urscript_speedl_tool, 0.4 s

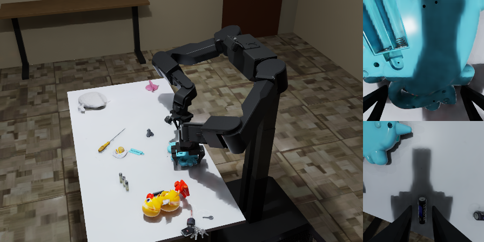R -4 1159 1628, -5 100 -4, -73 -1 68, 27. L 29 1183 1407, 2 100 0, 99 -2 10, 98. Camera 1202, 0 56 83, 100 0 0

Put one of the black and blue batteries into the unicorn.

speedl(in_tool([-0.009, -0.003, 0.037, 0.00, 0.00, 0.00]), a=5) # right
rq_move(185) # right
speedl(in_tool([0.024, -0.003, -0.057, 0.13, 0.27, -0.04]), a=5) # left
rq_move(113) # left
